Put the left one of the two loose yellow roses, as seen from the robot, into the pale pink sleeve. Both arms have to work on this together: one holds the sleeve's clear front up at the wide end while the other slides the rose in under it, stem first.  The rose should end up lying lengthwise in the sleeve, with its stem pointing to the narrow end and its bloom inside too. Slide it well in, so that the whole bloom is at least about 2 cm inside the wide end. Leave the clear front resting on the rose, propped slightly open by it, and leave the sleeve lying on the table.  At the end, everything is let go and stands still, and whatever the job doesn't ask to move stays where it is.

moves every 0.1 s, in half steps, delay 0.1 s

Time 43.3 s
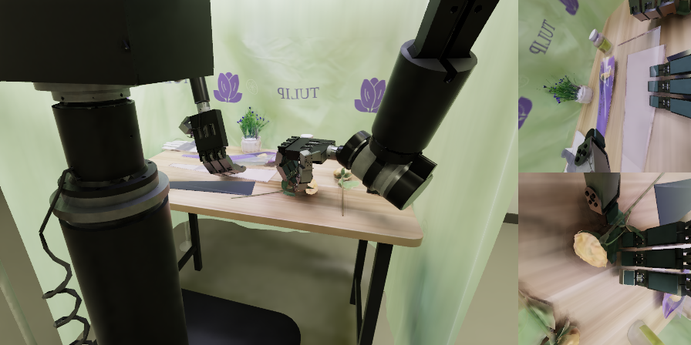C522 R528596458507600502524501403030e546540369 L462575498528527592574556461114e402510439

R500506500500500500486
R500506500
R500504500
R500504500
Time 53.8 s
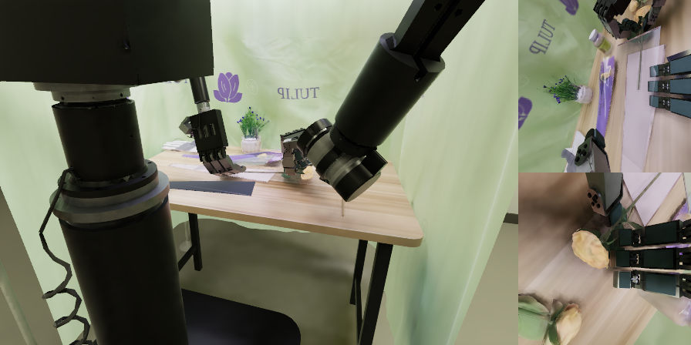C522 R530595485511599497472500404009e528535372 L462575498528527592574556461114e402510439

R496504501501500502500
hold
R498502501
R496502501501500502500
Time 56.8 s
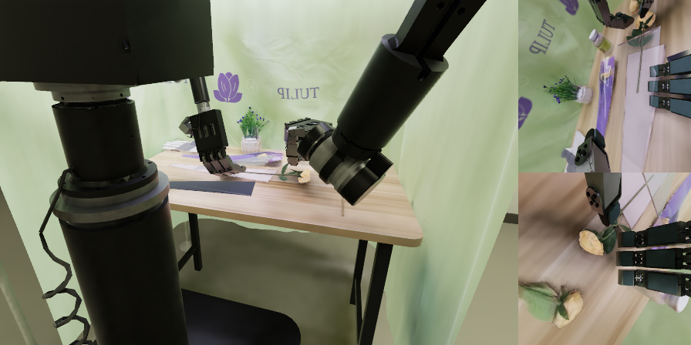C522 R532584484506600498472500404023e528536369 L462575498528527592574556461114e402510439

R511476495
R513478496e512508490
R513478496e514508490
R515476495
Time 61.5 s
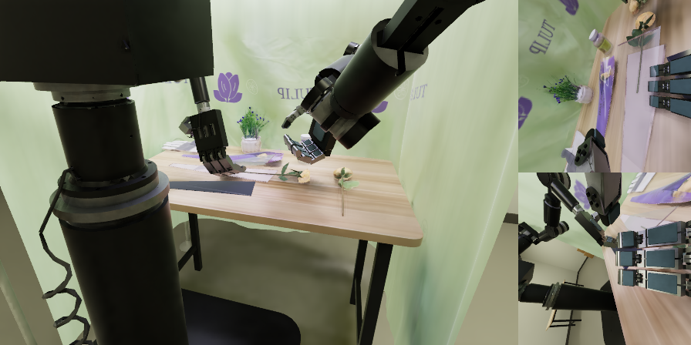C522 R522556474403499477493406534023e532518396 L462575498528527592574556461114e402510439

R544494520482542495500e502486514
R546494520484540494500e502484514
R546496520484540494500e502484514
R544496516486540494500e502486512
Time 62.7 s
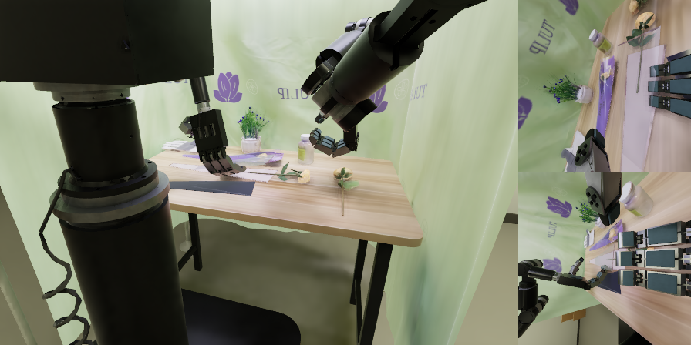C522 R548554482413512548518417552023e532511402 L462575498528527592574556461114e402510439

R509498502498506499500e501498502
Re501498502
hold
hold
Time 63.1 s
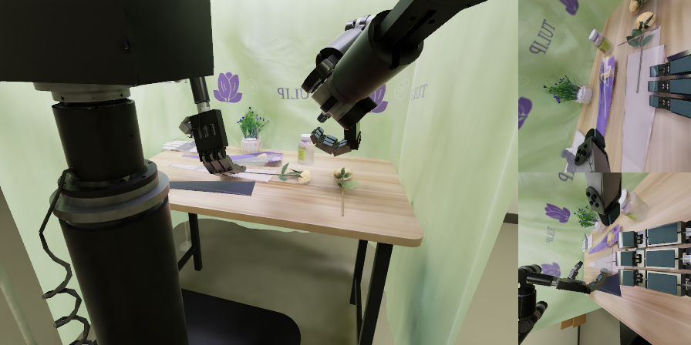C522 R549553482415513551519417552023e533511403 L462575498528527592574556461114e402510439

hold
hold
R497510503499496496526 L500502500
R495522506498492492526
R496524507498492492507 L500502500499500498500
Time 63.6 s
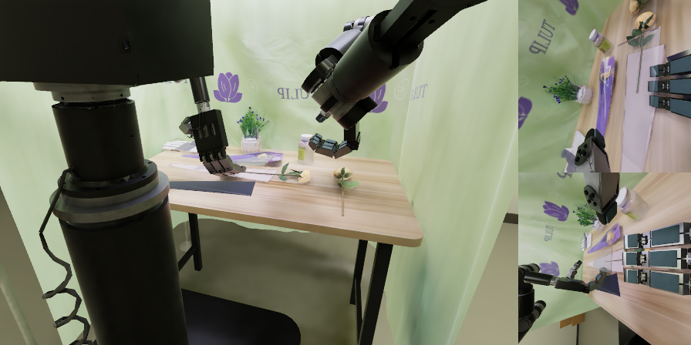C522 R548555483414516548515417554050e533511403 L462575498528527592574556461114e402511439

R493524506497496490522
R493526504495500491524
R493524504496500493505
R490524503497500490522
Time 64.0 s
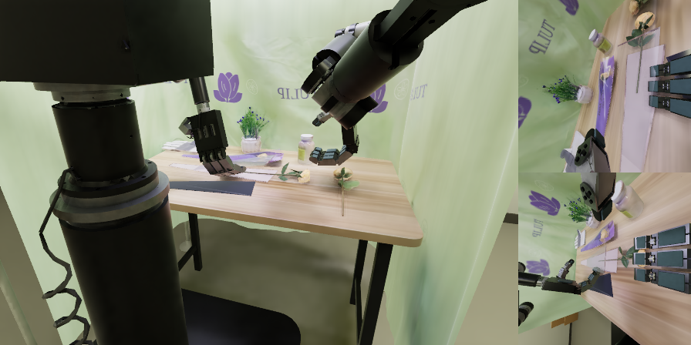C522 R548561484414522547509418556071e532511402 L462575498528527592574555461114e402511439

R488524503497500488524
R490518501496500493506
R490516503499500496519
R491522505499500496520
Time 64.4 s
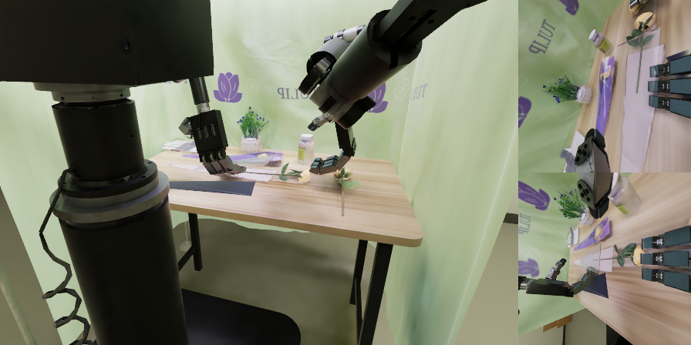C522 R546565485416528547505418557109e531511402 L462575498528527592574555461114e402511439

R490522503499500496505
R490522501
R487518504
R481512506
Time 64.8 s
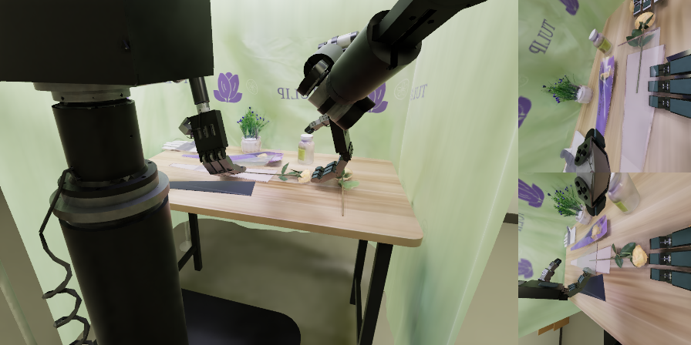C522 R543570485417530547503419558114e530512401 L462575498528527592574555461114e402511439

R479504506501500502500
R477500507501500504500
R475498507501500504500
R475498507501498504500e502500501
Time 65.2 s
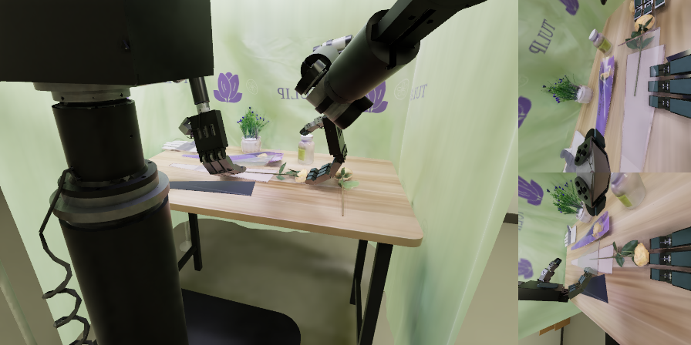C522 R538570486416528547505419558114e529511401 L462575498528527592574555461114e402511439

R477500507e504502501
R479500506501500504500
R481498506502500506500
R481498506502500506500
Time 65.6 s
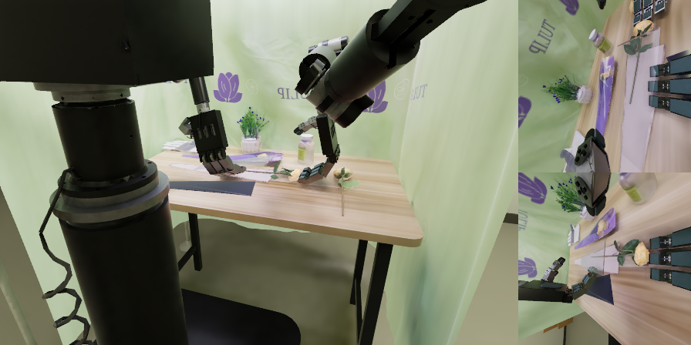C522 R534570488415525546507418557114e529511401 L462575498528527592574555461114e402511439

R483498505
R485498505501500504500
R487498504
R487500504503500503500
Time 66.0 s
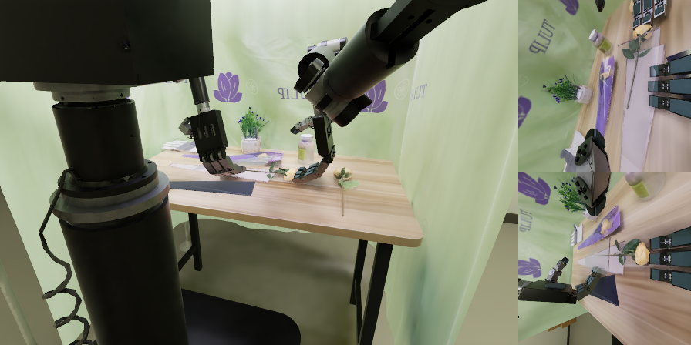C522 R531570489415523547509418556114e528510402 L462575498528527592574555461114e402511439

R488500503
R490500501
R490498503501498502500
R490498503
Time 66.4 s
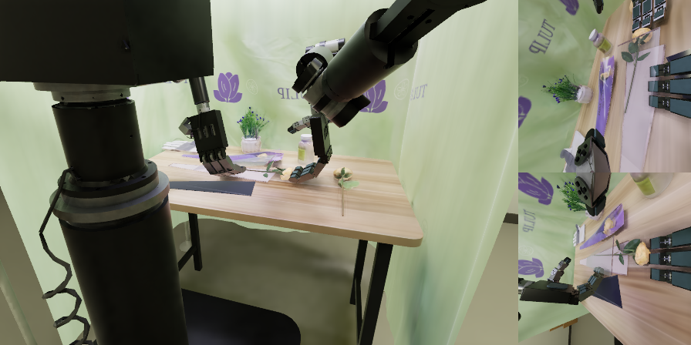C522 R528570489414521547510417555114e527510401 L462575498528527592574555461114e402511439

R492500502
R494500502501500502500e508506500
R494500502e508506500
R496500501
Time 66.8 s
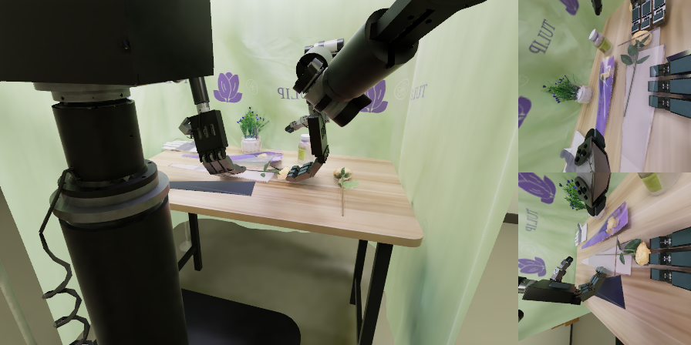C522 R526569490413519546511417555114e528510401 L462575498528527592574555461114e402511439

R496498501
R494500502501500502500
R494500502
R496500501
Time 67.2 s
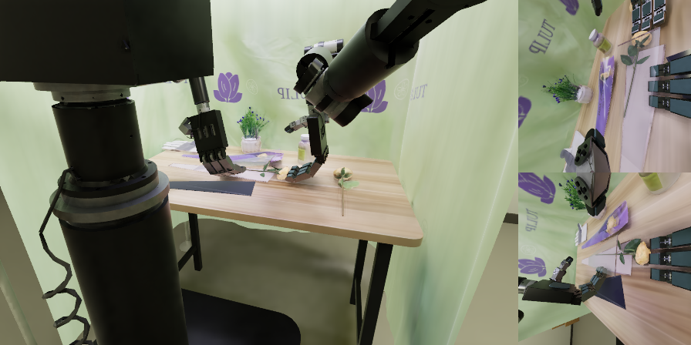C522 R526569490413519546512417555114e528510402 L462575498528527592574555461114e402511439

R496500501
R494498502
R494500502501500502500
R496500501
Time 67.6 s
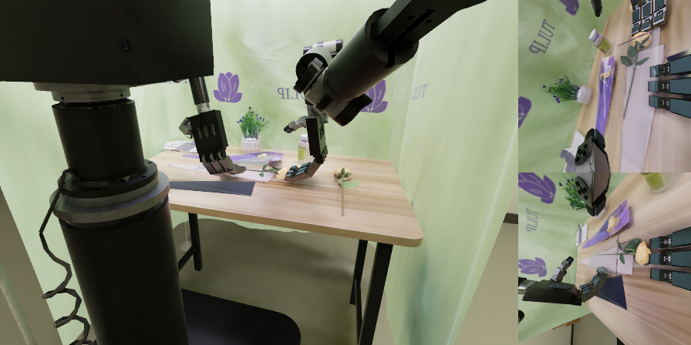C522 R525569491413518547512417555114e528510402 L462575498528527592574555461114e401511439

R496500501 Le493504506
R494500502 Le493504506
hold
Re508506498
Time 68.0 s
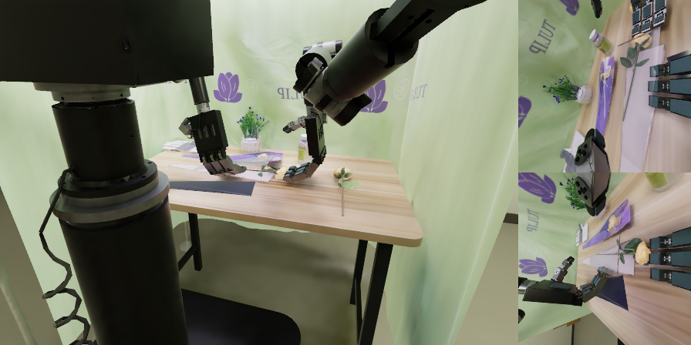C522 R524569491413518547512417555114e528510402 L462575498528527592574555461114e401511440

Re508506498
hold
hold
hold
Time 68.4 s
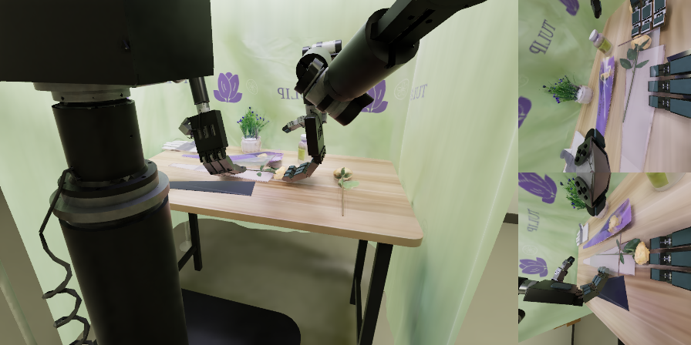C522 R524569491413518547512417555114e528510402 L462575498528527592574555461114e401511440

hold
hold
hold
hold
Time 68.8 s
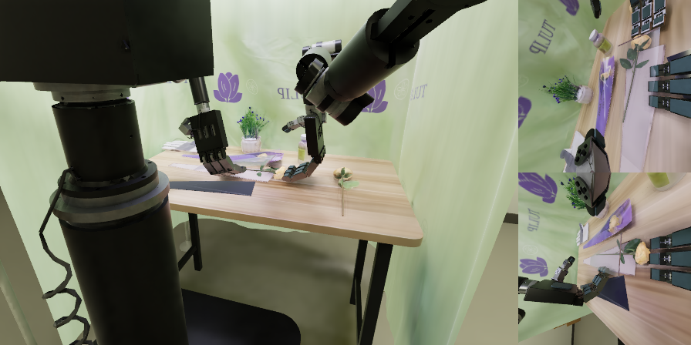C522 R524569491413517546512417554114e529510402 L462575498528527592574555461114e401511440

R506498505501492502500
R510498512501484504500
R509498510501492502500
R505498509501494502500
R503500512501490502500
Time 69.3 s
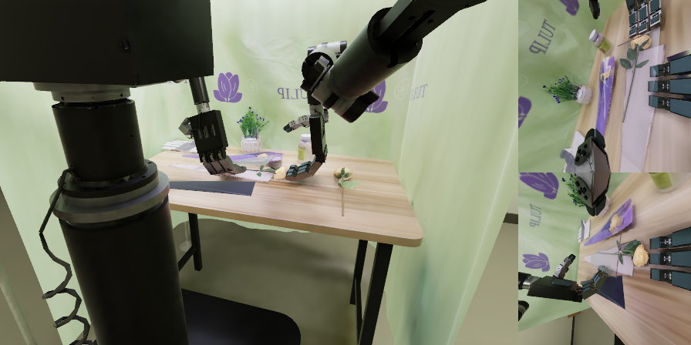C522 R524569492409516538509417556114e533509404 L462575498528527592574555461114e401511440

R505498515501490502500
R503498510501494502500
R497498505
R492500502501500504500
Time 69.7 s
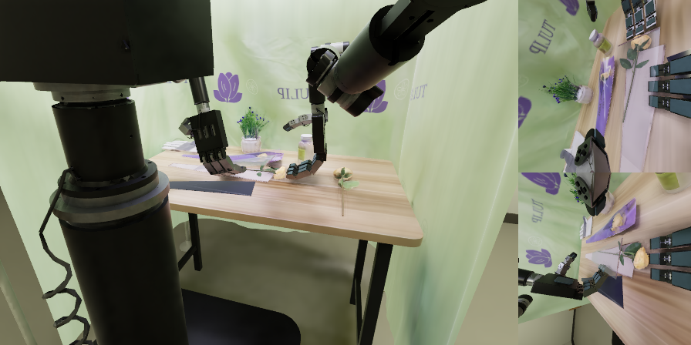C522 R525569494407515534507417556114e535507406 L462575498528527592574555461114e401511440

R492498502
R492498502
R492500502
R492500502501500502500
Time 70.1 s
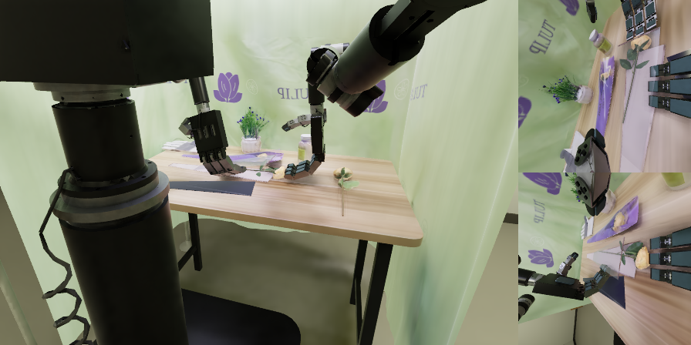C522 R524569495407513535509417555114e535506406 L462575498528527592574555461114e401511440

R492500502
R494500502
R494498502501500502500
R496498501
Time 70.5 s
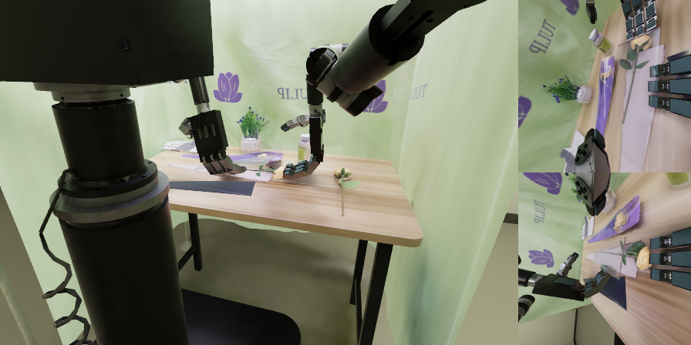C522 R523569495407512535510417555114e535506406 L462575498528527592574555462114e401511440

R496500501
R494500502
R494500502
R494500502501498502500
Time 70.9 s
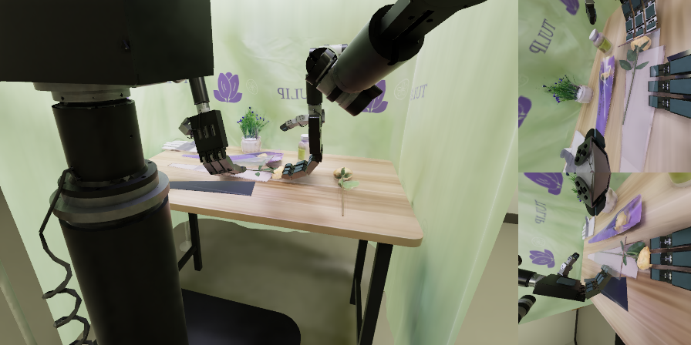C522 R522569496407512535510417555114e535506407 L462575498528527592574555462114e401511440

R494498502
R494498502
R494500502
R496500501501500502500
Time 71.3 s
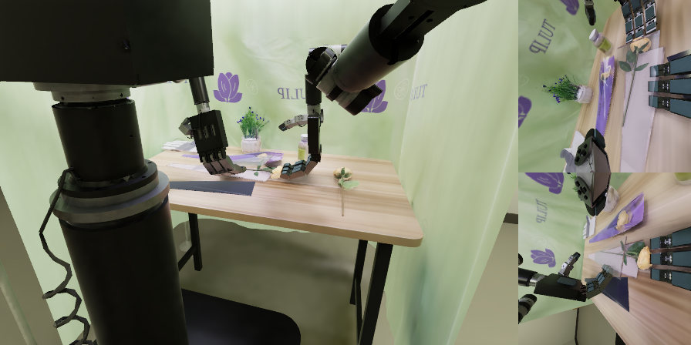C522 R521569496407511534510417555114e535506407 L462575498528527592574555462114e401511440

R496500501
R496500501
hold
hold
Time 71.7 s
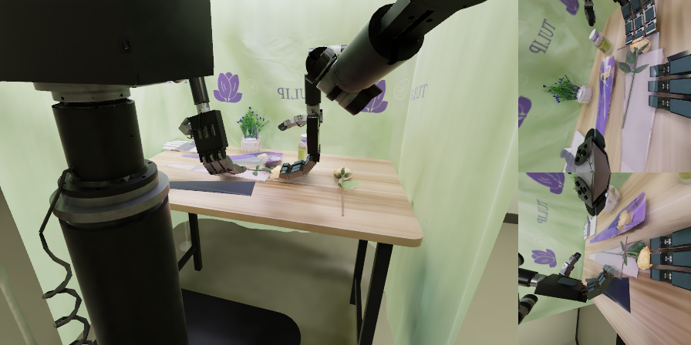C522 R520569496407510534511417554114e535505407 L462575498528527592574555462114e401511440

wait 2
R499498502500496500500
R497500503500492500500
R499500504500492500500
R497500505500490500500
R497498505500490500500
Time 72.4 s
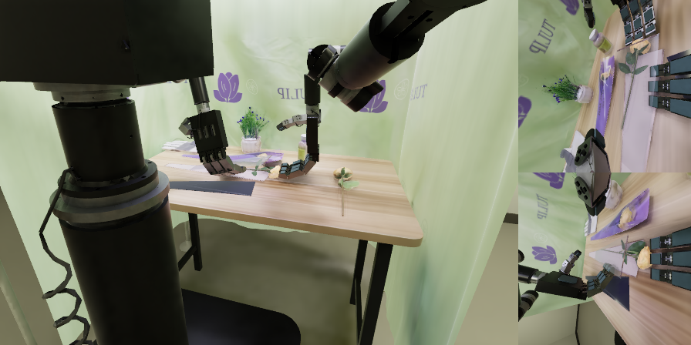C522 R519569497405510528508417555114e537503408 L462575498528527592574555462114e401511440

R499498504500490500500
R499500504500490500500
R499498504500492500500
R499498502500494500500
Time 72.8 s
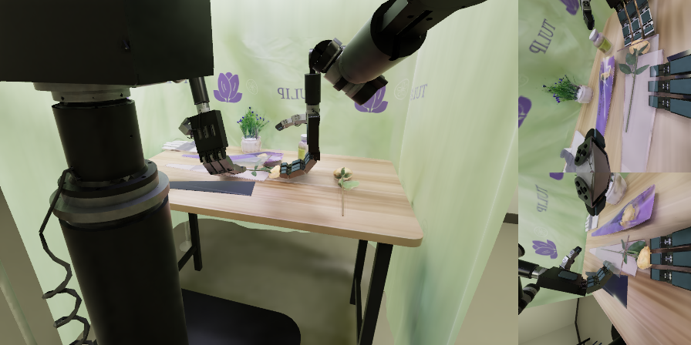C522 R519569498403510522504417556114e539500410 L462575498528527592574555462114e401511440

hold
hold
hold
hold
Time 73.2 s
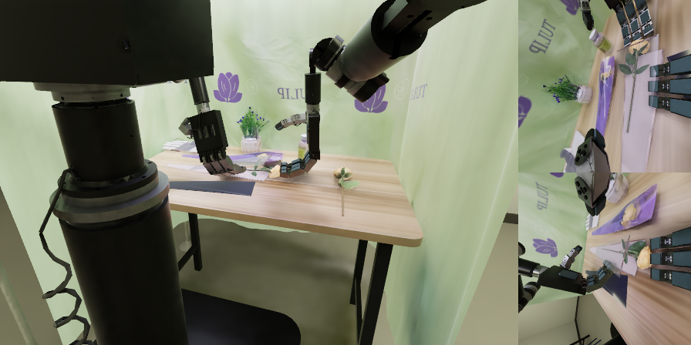C522 R518569498403510521504417556114e540499411 L462575498528527592574555462114e401511440

R499496502500498500500
R499494502
R498492501502498499500
R495492497504498501500
R491492497507500502500
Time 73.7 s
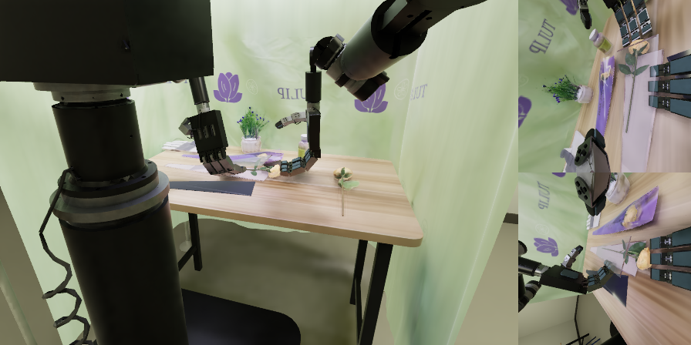C522 R519567498402509520503416554114e539500410 L462575498528527592574555462114e401511440

R488494493509500503500
R490498495507498502500
R493502496
R495500497502500501500
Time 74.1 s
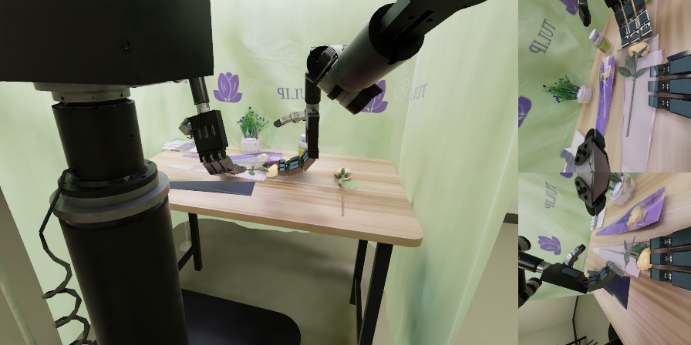C522 R517566497402507520504414551114e535505407 L462575498528527592574555462114e401511440

R495500497
R493502498502500501500
R494500500
R496500499502500501500
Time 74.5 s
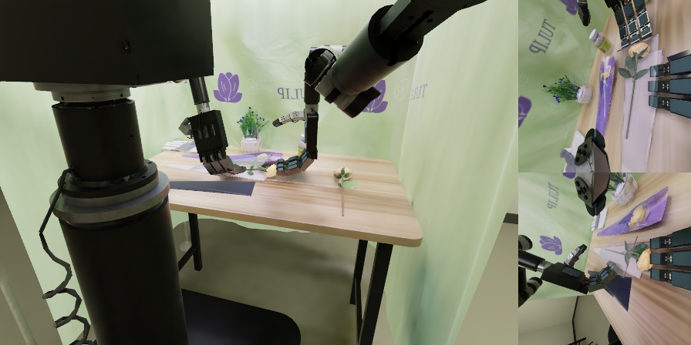C522 R516566497402506520505413549114e534507406 L462575498528527592574555462114e401511440

hold
hold
hold
hold
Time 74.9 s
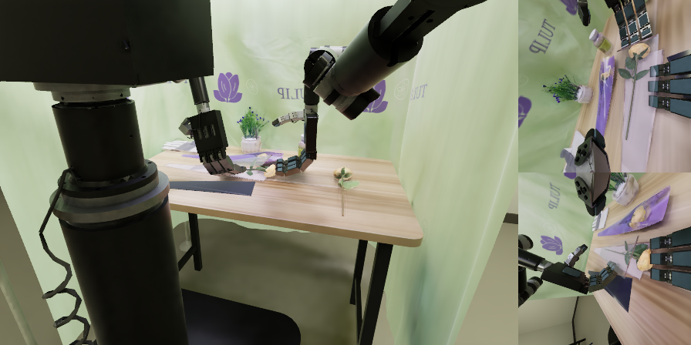C522 R515566497402505520505412548114e533508405 L462575498528527592574555462114e401511440

hold
R502502501
R505504503
R506504505502498501500
R504502507504498501500
R500500506
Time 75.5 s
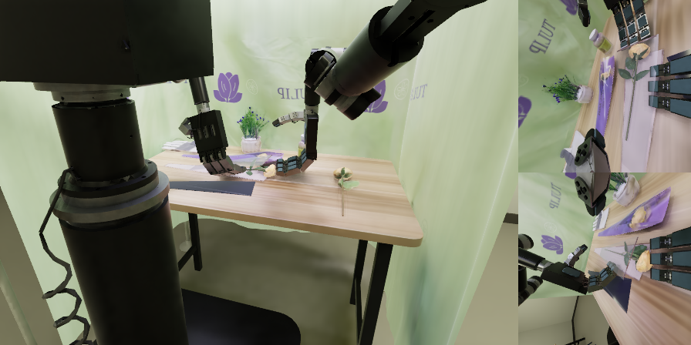C522 R516566498402504519505411546114e534508405 L462575498528527592574555462114e401511440

R494500502501498502500
R492500500
R494500502
R494500502502500501500
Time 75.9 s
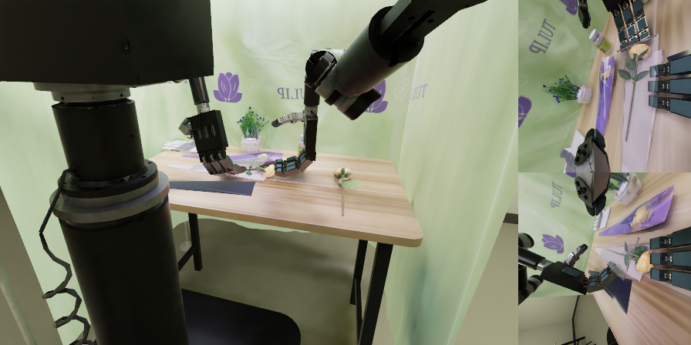C522 R515567498402504518505412546114e534508405 L462575498528527592574555462114e401511440

R494500502
R494500502
R496500501
R496500501
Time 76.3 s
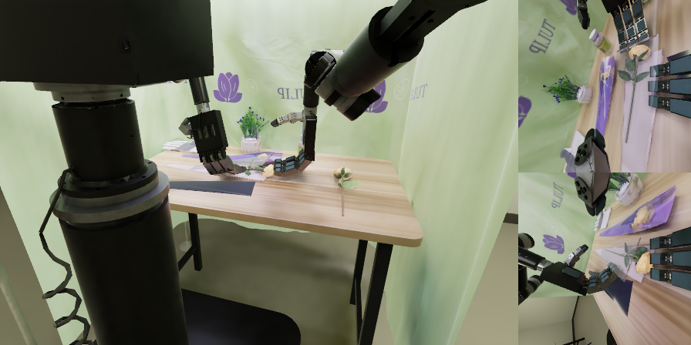C522 R514567499402503518506411545114e534508405 L462575498528527592574555462114e401511440

R494500502
R494500502
R496498501
R496498501501500502500
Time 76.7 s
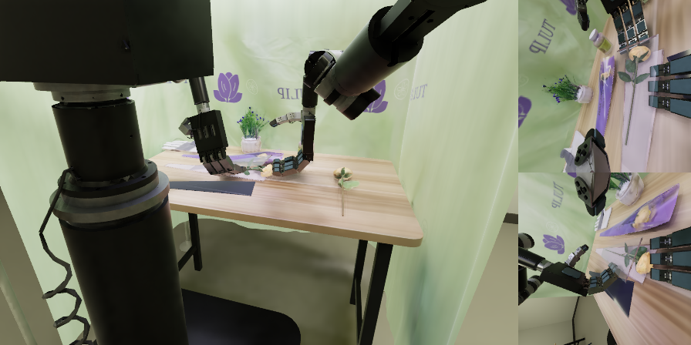C522 R513566499402503519506411545114e534508405 L462575498528527592574555462114e401511440

R496500501
R496500501
R496500501
R496500501
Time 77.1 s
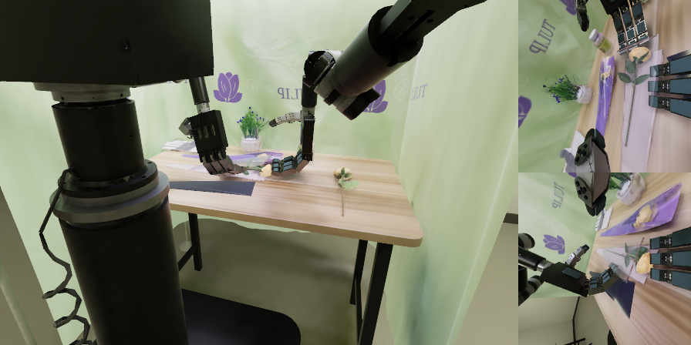C522 R512566499402502519507411545114e533507405 L462575498528527592574555462114e401511440

hold
hold
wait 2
R492500502502500501500
R489500505
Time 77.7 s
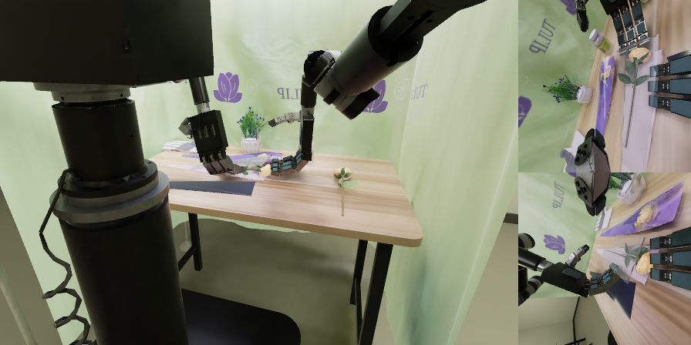C522 R511566500402502518507411545114e533507405 L462575498528527592574555462114e401511440

R489500505
R492500507
R492500507
R493500504502500499500
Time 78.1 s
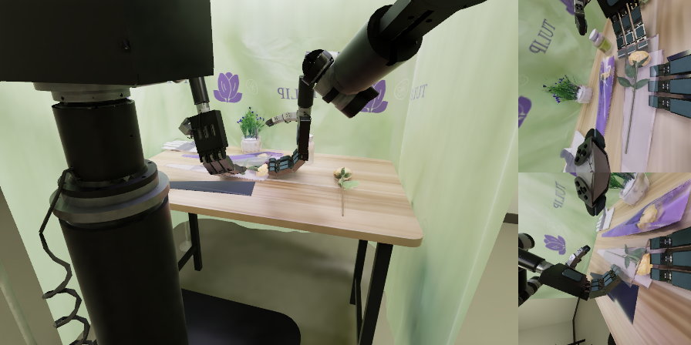C522 R509566501402501519507411544114e533506406 L462575498528527592574555462114e401511440

R495500504
R495500504
R494500502501500502500
R494500502
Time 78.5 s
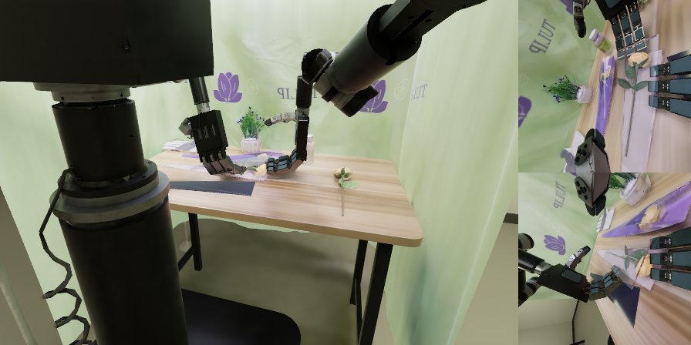C522 R508566501402501519508410543114e533506406 L462575498528527592574555462114e401511440

R497500503
R497500503
R497500503
R496500501
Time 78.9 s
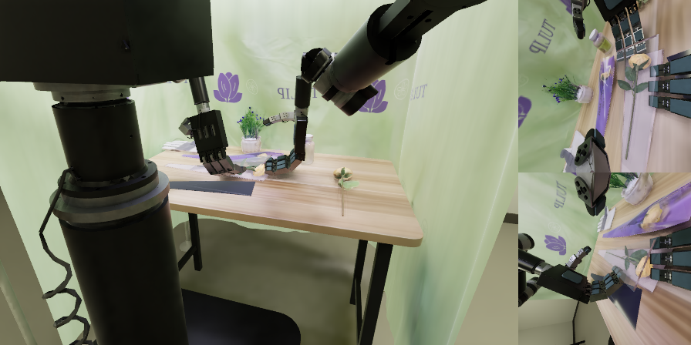C522 R507566502402500519508410543114e533505406 L462575498528527592574555462114e401511440

R496500501501498502500
R495500504
R499500502
R498500501
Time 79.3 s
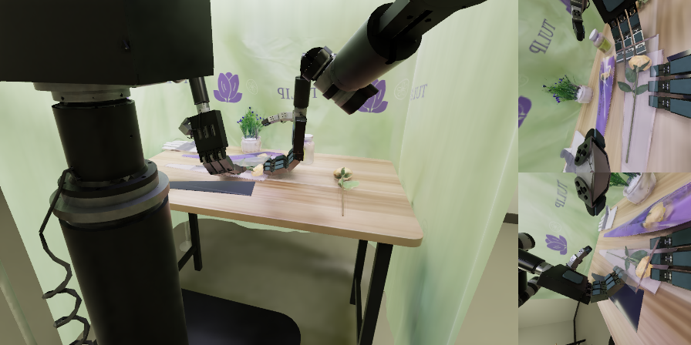C522 R505566502402499518508410543114e533505407 L462575498528527592574555462114e401511440

R496500501
hold
R497500503
R496500501
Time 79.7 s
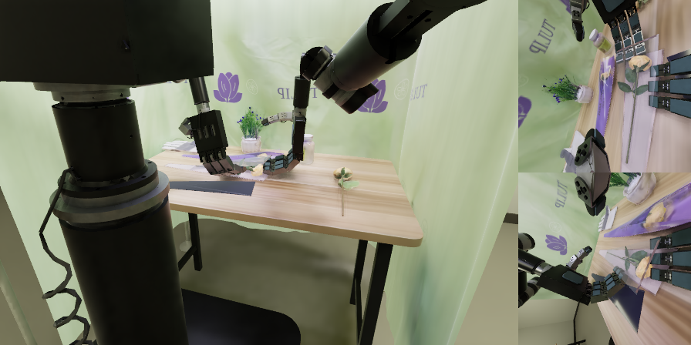C522 R505566503402499518509410543114e533504407 L462575498528527592574555462114e401511440

R498500501
hold
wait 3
R498500501
R496500501500502500500
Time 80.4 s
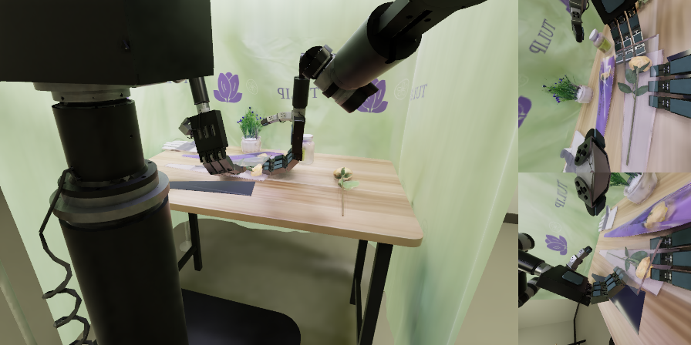C522 R504566503402499518509410543114e533504407 L462575498528527592574555462114e401511440

R496500501
R496500501
R496500499
R496500499500502500500
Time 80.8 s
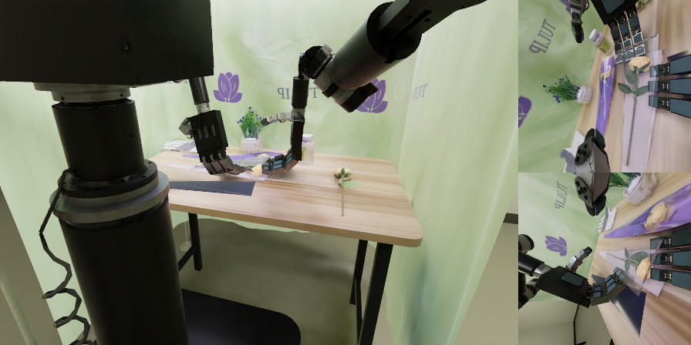C522 R504566503402499519509410543114e533504407 L462575498528527592574555462114e401511440

R494500500
R496502499
hold
hold
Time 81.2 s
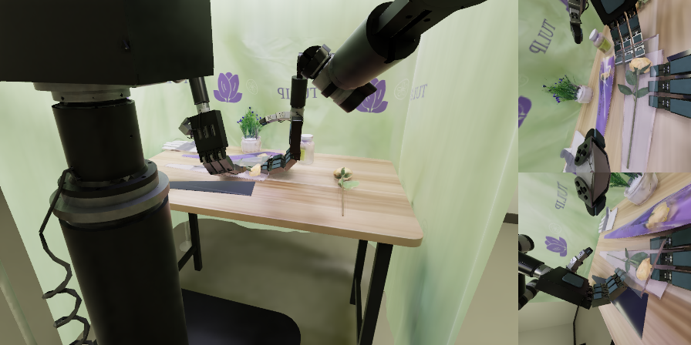C522 R503566503402499520509410543114e532504407 L462575498528527592574555462114e401511440

hold
R512500497
R523500493
R524500491
R524500491499502498500 L502498499501500504500
R526500490 L504498499
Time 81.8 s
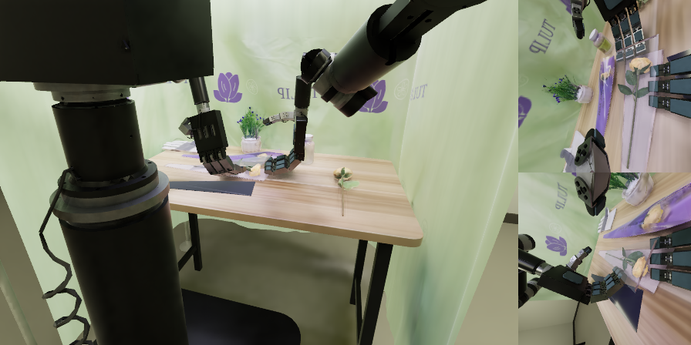C522 R508566501402500520509410543114e532506405 L462575498528527592574556461114e401511440

R526500490499502498500 L504496501501500504500
R513502494
R515500494498502499500 L504498499502500506500
R522496491 L507498496502500508500
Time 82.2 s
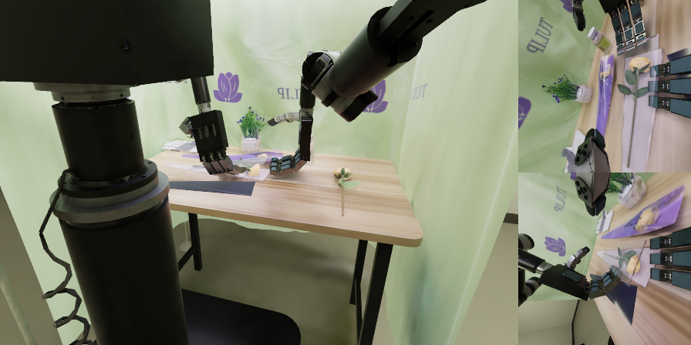C522 R512566500402501521509410544114e532509404 L462575498526528592572558462114e402509441

R526496490 L508496498502500508500
R526498488499502498500 L508496498504500507500
R522498491 L508496498504502507500
R519490492498502499500 L508498498502502508500
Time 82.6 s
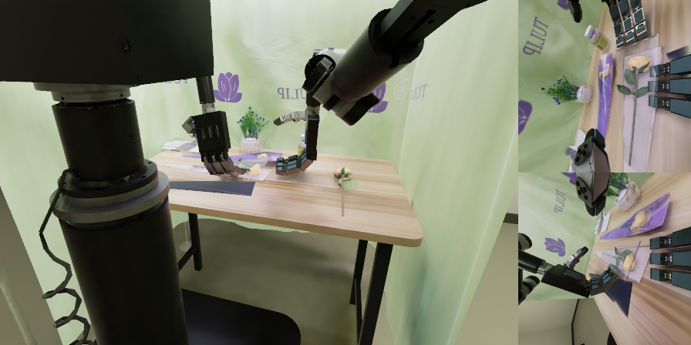C522 R517565498402502522508410544114e533510403 L463575498525527593569563463114e404505442

R517482493 L506498498502500506500
R514480492498502499500 L506496498502500506500
R515478494499504498500 L505496496502500506500
R517480493499504498500 L506496498502500506500
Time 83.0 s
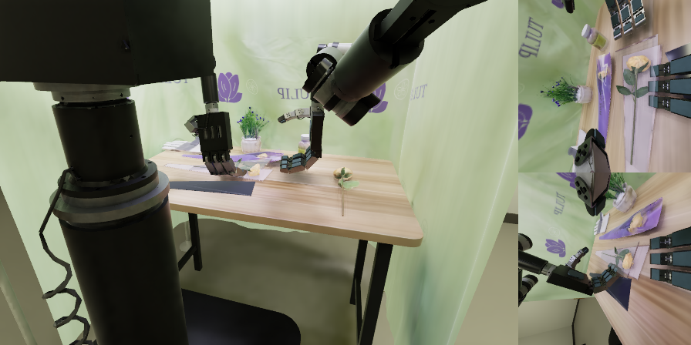C522 R522561496403504524508411545114e533510403 L464574497524527593566566464114e406500443

R516480491 L506498498502500506500
R513482494498502499500 L504496499504500505500
R509482495 L501496496
R507476496499502498500 L500496494
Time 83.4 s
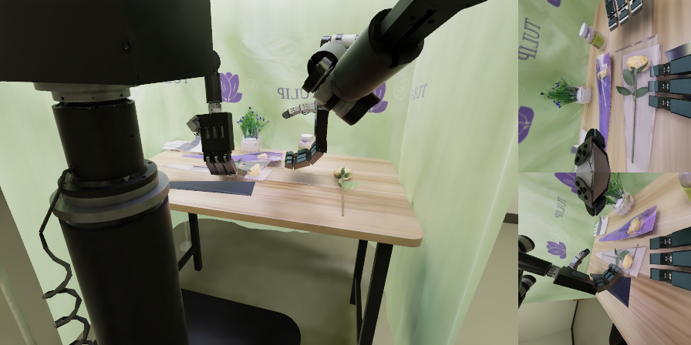C522 R524557494404505526508412546114e533510403 L465574497523527594564568465114e408497443

R509474495498504499500 L498498492
R508474493 L498498492
R508474493499504498500 L498496492
R508476493 L498496492
